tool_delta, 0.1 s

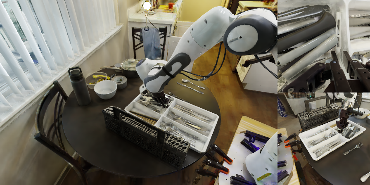R 164 686 683, 46 89 -4, 71 -40 -59, 16. Camera 731, -1 64 77, 100 1 0

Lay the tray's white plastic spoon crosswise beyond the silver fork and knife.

R498496508498497506501
